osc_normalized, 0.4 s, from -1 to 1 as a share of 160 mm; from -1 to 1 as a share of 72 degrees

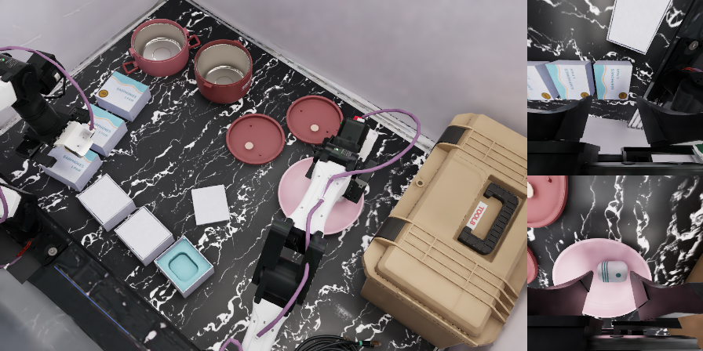R 523 -170 34, 43 8 -90, 17 -99 -1, 74. L 169 340 110, 6 -30 -95, -98 -20 0, 91. Camera -17 -356 1131, 37 27 -89, 63 -77 3

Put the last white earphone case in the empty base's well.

[0.002, -0.005, 0.000, -0.002, 0.000, -0.002, -0.25, 0.000, 0.000, 0.000, 0.000, 0.000, 0.000, -1.00]
